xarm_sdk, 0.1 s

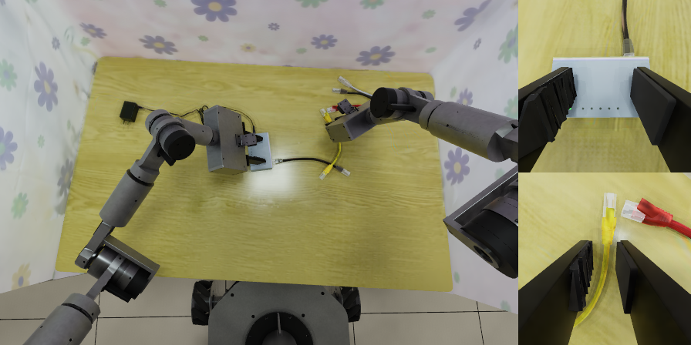R 553 -145 26, 25 25 -94, 53 -85 -8, 21. L 480 68 42, 6 -60 -80, -99 -10 0, 50. Camera 253 73 794, 22 -1 -98, -2 -100 1
right.set_servo_cartesian([553.0, -145.4, 26.5, -175.2, -20.1, 30.4])
right.set_gripper_position(251)
left.set_servo_cartesian([480.2, 68.2, 42.1, -179.9, -36.9, -84.2])
left.set_gripper_position(587)

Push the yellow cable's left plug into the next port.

right.set_servo_cartesian([553.0, -145.6, 23.5, -175.3, -20.3, 30.6])
right.set_gripper_position(231)
left.set_servo_cartesian([480.0, 68.3, 42.2, -179.9, -36.8, -84.2])
left.set_gripper_position(570)
